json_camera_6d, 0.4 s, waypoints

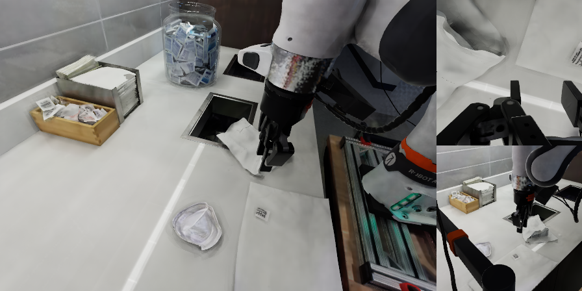R 92 26 427, -10 73 68, 1 68 -73, 41. Camera 396, 10 -74 -67
{"arm": {"position": [0.092, 0.026, 0.427], "rotation": [0.994, 0.068, 0.081, 0.013, 0.681, -0.732], "gripper": 0.041}}

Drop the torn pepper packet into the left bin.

{"arm": {"position": [0.100, 0.104, 0.403], "rotation": [0.914, 0.329, -0.235, -0.394, 0.591, -0.704], "gripper": 0.040}}
